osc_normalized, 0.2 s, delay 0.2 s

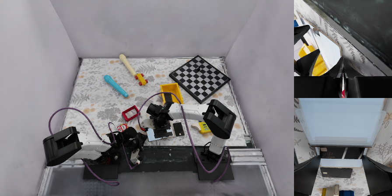R 161 -49 21, -4 13 -99, 98 21 -2, 85. L 111 63 11, 11 -73 -67, -9 66 -74, 0. Camera -195 54 953, 53 0 -85, -1 -100 -1

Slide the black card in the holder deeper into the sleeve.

[0.002, 0.007, -0.001, 0.000, 0.000, 0.000, -0.72, 0.000, 0.000, 0.000, 0.000, 0.000, 0.000, 1.00]
